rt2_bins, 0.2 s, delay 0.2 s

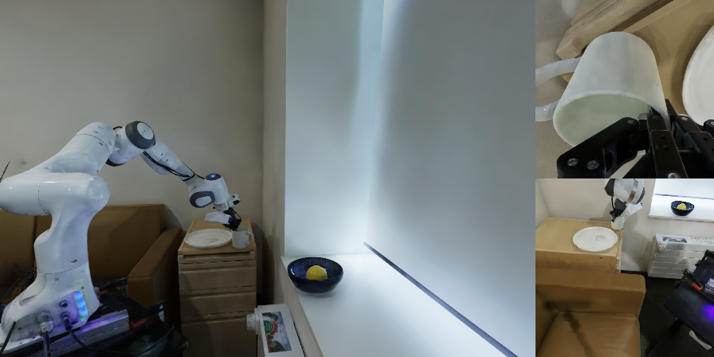R 750 107 272, 45 7 -89, -18 98 -1, 8. Camera -199 -850 737, 78 61 -14, 61 -79 0

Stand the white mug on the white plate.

0 124 146 144 128 128 132 254
